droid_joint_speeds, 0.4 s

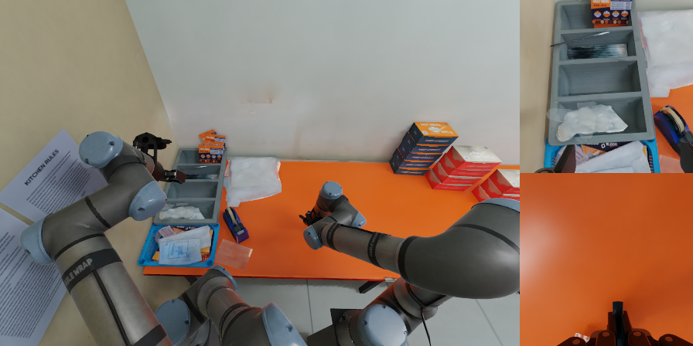R joints -58 -96 -134 -40 90 -110, 406 -212 25, 0 0 -100, 63 78 0, 8. L joints -45 -54 -111 -86 70 42, 374 361 409, 46 -3 -89, -2 -100 2, 88. Camera -80 46 975, 66 1 -75, 2 -100 0

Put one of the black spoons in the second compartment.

[0.00, 0.14, 0.07, -0.21, 0.00, 0.00, 1.00, 0.00, 0.00, 0.00, 0.00, 0.00, 0.00, 0.00]
